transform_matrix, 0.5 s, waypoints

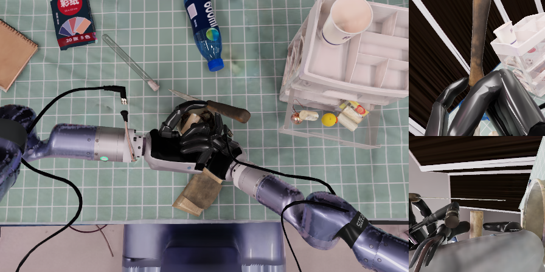R 439 18 167, 69 64 34, 23 26 -94, 18, tips 2 96 114, -12 116 143, -13 78 80, -33 85 79, -50 86 72. L 455 -25 273, 85 -52 -1, -45 -72 -53, 24, tips 14 94 116, 35 117 142, 29 86 80, 43 86 70, 61 88 61. Camera 347 -27 801, 11 2 -99, 3 -100 -2
right matrix: 0.691 0.225 0.687 0.439 -0.722 0.256 0.642 0.018 -0.031 -0.940 0.340 0.167; gripper: 0.018; thumb: 0.002 0.096 0.114; index: -0.012 0.116 0.143; middle: -0.013 0.078 0.080; ring: -0.033 0.085 0.079; little: -0.050 0.086 0.072
left matrix: -0.269 -0.450 0.851 0.455 -0.458 -0.718 -0.524 -0.025 0.847 -0.531 -0.014 0.273; gripper: 0.024; thumb: 0.014 0.094 0.116; index: 0.035 0.117 0.142; middle: 0.029 0.086 0.080; ring: 0.043 0.086 0.070; little: 0.061 0.088 0.061

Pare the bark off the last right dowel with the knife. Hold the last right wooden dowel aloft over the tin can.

right matrix: 0.745 0.507 0.434 0.437 -0.517 0.027 0.856 -0.007 0.422 -0.862 0.282 0.170; gripper: 0.000; index: -0.012 0.116 0.142
left matrix: 0.139 -0.289 0.947 0.442 -0.288 -0.927 -0.240 0.062 0.947 -0.240 -0.212 0.240; gripper: 0.000; thumb: 0.014 0.094 0.117
